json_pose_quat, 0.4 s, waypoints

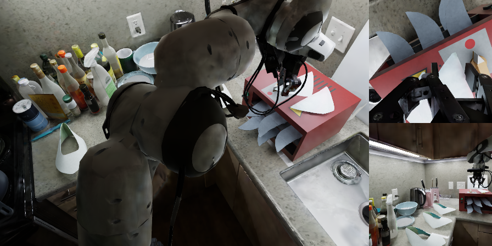R 594 -395 265, 3 1 -100, 99 12 3, 40. Camera -11 -174 862, 60 13 -79, 8 -99 -10
{"arm": {"position": [0.594, -0.395, 0.265], "rotation": [0.008, 0.664, 0.748, 0.015], "gripper": 0.040}}

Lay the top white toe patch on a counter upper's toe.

{"arm": {"position": [0.685, -0.249, 0.258], "rotation": [0.001, 0.703, 0.711, 0.001], "gripper": 0.001}}
